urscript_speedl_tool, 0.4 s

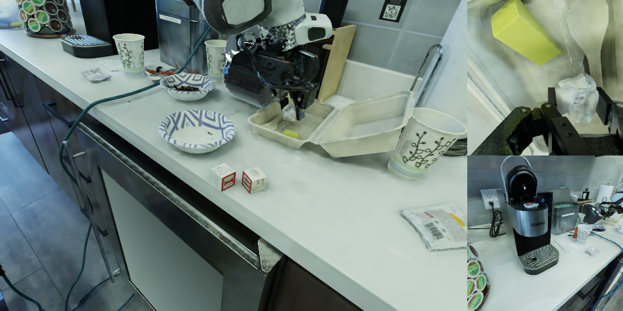R 162 268 584, 33 93 15, -60 8 79, 44. Camera 302, 4 57 82, 100 -7 0

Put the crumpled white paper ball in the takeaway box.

speedl(in_tool([0.004, 0.000, 0.020, 0.00, 0.00, 0.00]), a=5)
rq_move(245)
